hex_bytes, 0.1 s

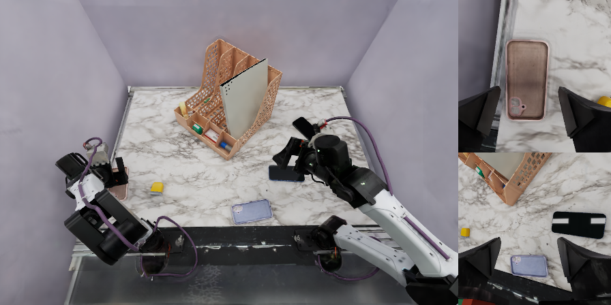R 197 635 338, -33 56 76, 90 42 9, 85. L -445 788 331, -13 77 62, 98 -1 21, 85. Camera 851, 0 87 49, 100 0 0

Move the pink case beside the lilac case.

8008008008008008000007F37FB8068097FC7F3000
